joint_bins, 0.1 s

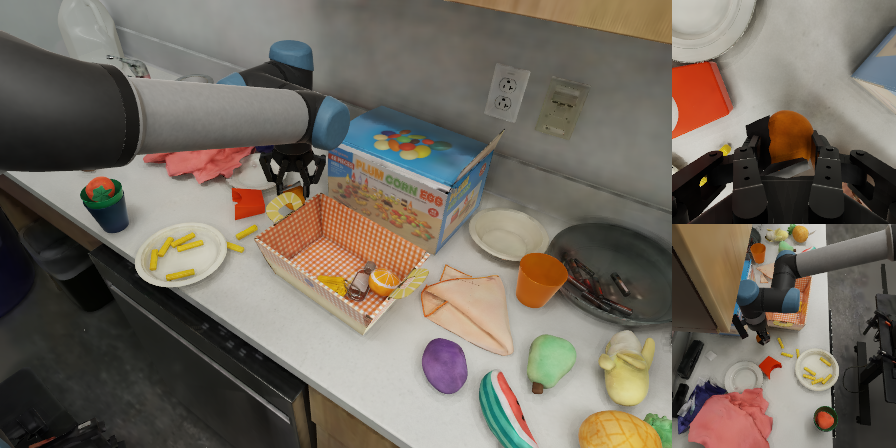R joints -182 -58 82 -109 -90 -37, 667 107 75, -8 0 -100, 57 -82 -5, 40. Camera 105 -404 672, 60 43 -68, 58 -82 0

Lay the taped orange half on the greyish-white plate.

128 128 128 128 128 128 0
